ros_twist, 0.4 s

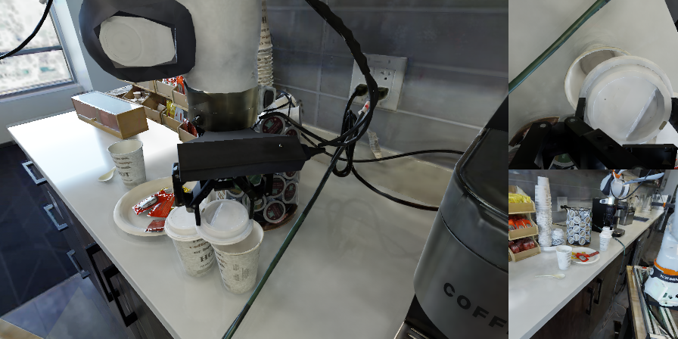R 315 -418 149, 2 8 -100, -59 80 5, 79. Camera 2 -615 456, 78 35 -52, 40 -92 -3

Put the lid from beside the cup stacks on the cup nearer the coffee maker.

twist: {linear: {x: 0.001, y: -0.005, z: -0.020}, angular: {x: 0.00, y: 0.00, z: 0.00}}
gripper: {position: 0.038}
